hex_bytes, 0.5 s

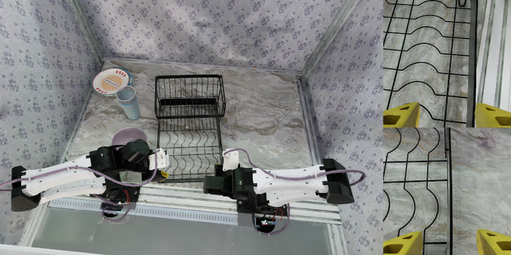R 144 837 299, -3 71 70, 100 0 4, 40. L -90 819 281, 71 69 11, 12 3 -99, 40. Camera 947, 1 87 49, 100 -1 0

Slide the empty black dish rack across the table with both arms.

80080080080080080095C7C68EF84574A7DA88093B
